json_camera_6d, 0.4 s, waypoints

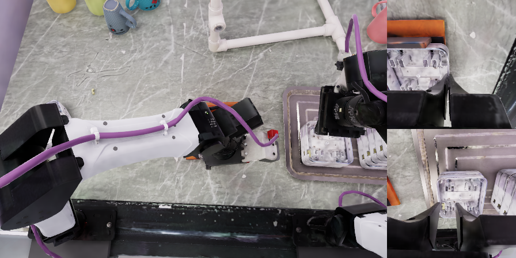R 301 -3 637, 6 -4 100, 99 8 -6, 30. L 64 70 683, 37 31 88, 1 94 -34, 2. Camera 706, -2 -34 -94
{"right": {"position": [0.301, -0.003, 0.637], "rotation": [0.081, -0.996, -0.048, 0.995, 0.083, -0.060], "gripper": 0.030}, "left": {"position": [0.064, 0.070, 0.683], "rotation": [0.930, -0.134, -0.342, 0.013, 0.942, -0.336], "gripper": 0.002}}

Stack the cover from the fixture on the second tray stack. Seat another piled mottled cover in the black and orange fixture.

{"right": {"position": [0.300, 0.000, 0.635], "rotation": [0.063, -0.997, -0.042, 0.996, 0.066, -0.054], "gripper": 0.030}, "left": {"position": [0.060, 0.064, 0.688], "rotation": [0.932, -0.125, -0.340, 0.013, 0.950, -0.313], "gripper": 0.000}}
